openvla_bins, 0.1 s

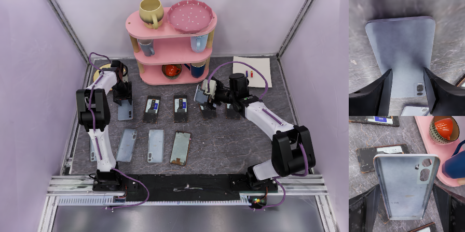R 137 -91 966, -79 -16 60, 26 -96 8, 80. L -263 -73 1137, 3 31 95, 100 -9 0, 47. Camera 989, -4 -46 -89

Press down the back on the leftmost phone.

123 128 126 138 122 121 201 128 128 128 128 128 128 139
